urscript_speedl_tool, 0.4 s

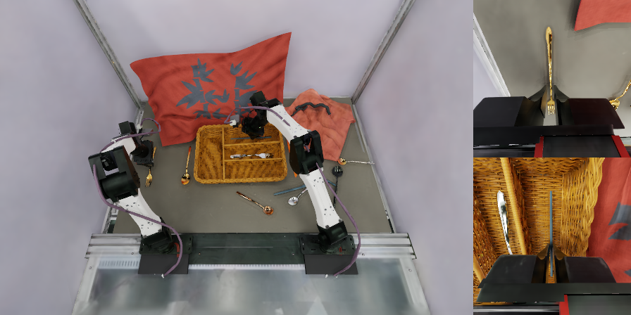R 37 925 649, -49 87 8, -2 -10 100, 5. L -433 940 524, 1 94 34, 100 0 0, 15. Camera 963, -3 86 50, 100 4 0

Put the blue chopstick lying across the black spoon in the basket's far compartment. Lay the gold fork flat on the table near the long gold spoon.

speedl(in_tool([0.001, -0.001, 0.002, 0.00, 0.00, -0.01]), a=5) # right
rq_move(203) # right
speedl(in_tool([0.000, 0.000, 0.000, 0.00, 0.00, 0.00]), a=5) # left
rq_move(211) # left
